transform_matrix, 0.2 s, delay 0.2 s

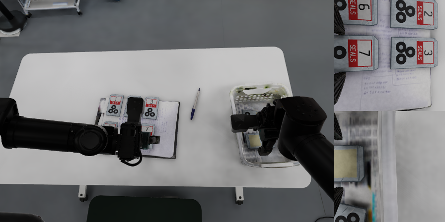R 393 -475 15, 0 0 -100, 100 6 0, 72. L 395 -68 26, 34 -3 -94, -8 -100 1, 58. Camera 133 -214 858, 41 8 -91, 3 -100 -7
right matrix: -0.056 0.998 0.003 0.393 0.998 0.056 -0.001 -0.475 -0.002 0.003 -1.000 0.015; gripper: 0.072
left matrix: 0.939 -0.076 0.336 0.395 -0.069 -0.997 -0.031 -0.068 0.337 0.005 -0.942 0.026; gripper: 0.058

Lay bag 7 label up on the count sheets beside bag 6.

right matrix: -0.065 0.998 0.002 0.393 0.998 0.065 -0.001 -0.474 -0.001 0.002 -1.000 0.011; gripper: 0.042
left matrix: 0.938 -0.084 0.336 0.395 -0.078 -0.996 -0.030 -0.067 0.337 0.002 -0.941 0.019; gripper: 0.073
